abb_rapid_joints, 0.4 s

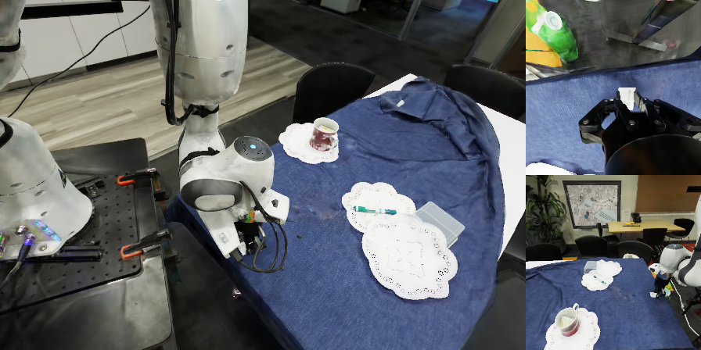R joints -19 40 -1 -143 -11 183 -22, 399 -126 12, 0 0 -100, -20 98 0, 37. Camera 249 -473 677, 31 62 -72, 93 -37 9
MoveAbsJ [-19.0,40.1,-0.9,-142.7,-10.5,182.9,-21.8], vmax, fine, tool0;
g_MoveTo 36.8;

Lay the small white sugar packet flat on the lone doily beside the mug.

MoveAbsJ [-18.6,36.0,-0.1,-144.1,-9.9,180.0,-20.9], vmax, fine, tool0;
g_MoveTo 0.0;
